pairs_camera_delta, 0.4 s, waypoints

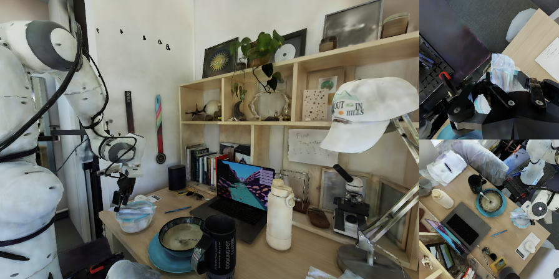R -413 314 781, -25 97 4, 1 -4 100, 65. Camera 500, -1 -99 -12

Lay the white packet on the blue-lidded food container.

position x=+1 y=-2 z=+4 rotation rx=-0.3 ry=+0.6 rz=-0.5 grip=+1
